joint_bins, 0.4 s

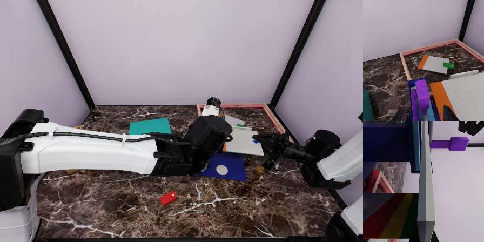R joints -1 101 16 85 -65 -90, 311 -271 153, 50 87 0, 0 0 100, 5. L joints -74 117 91 0 -50 -19, 283 -91 238, 89 -34 -29, -36 -93 0, 40. Camera -89 1 581, 76 1 -65, 0 -100 -1

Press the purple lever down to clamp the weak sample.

137 131 128 131 137 128 0 128 128 128 128 130 130 113
